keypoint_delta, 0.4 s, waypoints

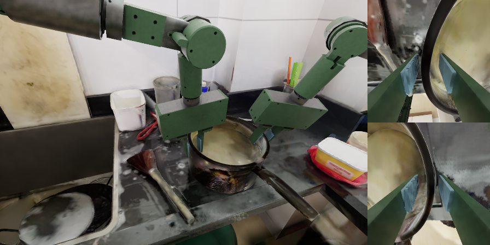R 223 318 394, -24 94 23, 97 21 13, 33. L 28 318 352, 6 99 11, 94 -10 33, 32. Base. Camera 760, 1 56 83, 100 -1 0

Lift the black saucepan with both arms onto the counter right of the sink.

R500492498507503501498500499 L498493499497501498505500501 B500500500
